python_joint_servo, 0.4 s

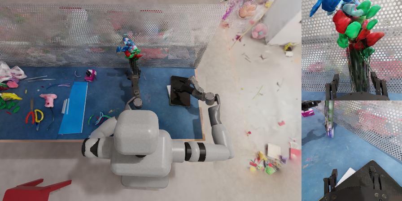R joints 3 51 -10 -94 35 15 44, 483 -217 131, 57 73 -37, 79 -61 0, 71. L joints -17 15 48 -98 -17 9 59, 552 112 196, 98 20 8, 21 -98 -5, 72. Camera -47 -30 1192, 35 0 -94, 4 -100 1
right.servo_j([0.058, 0.883, -0.171, -1.644, 0.608, 0.262, 0.767])
right.gripper.move(0.071)
left.servo_j([-0.294, 0.254, 0.834, -1.709, -0.301, 0.152, 1.038])
left.gripper.move(0.072)

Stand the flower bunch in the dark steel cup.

right.gripper.move(0.072)
left.servo_j([-0.234, 0.337, 0.803, -1.825, -0.319, 0.167, 0.979])
